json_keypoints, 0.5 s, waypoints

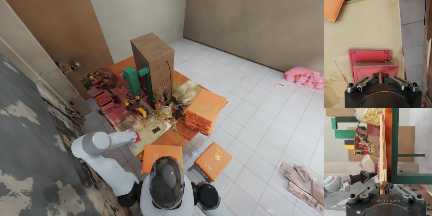R 151 -79 2, 68 74 1, 0 1 -100, 14. L 428 337 42, 39 24 -89, -52 85 0, 7. Camera -49 -1 1111, 62 4 -79, 3 -100 -3
{"right": {"points": [69.7, -167.5, 1.4, 150.9, -79.4, 19.3, 151.0, -79.2, -14.8]}, "left": {"points": [381.1, 308.7, 148.9, 420.8, 348.5, 42.1, 435.0, 325.3, 42.2]}}

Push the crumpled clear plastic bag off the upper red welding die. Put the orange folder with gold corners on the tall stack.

{"right": {"points": [69.6, -167.5, 1.5, 150.9, -79.3, 12.3, 151.0, -79.2, -7.7]}, "left": {"points": [370.0, 296.9, 134.5, 433.0, 351.3, 46.9, 447.4, 327.5, 47.0]}}
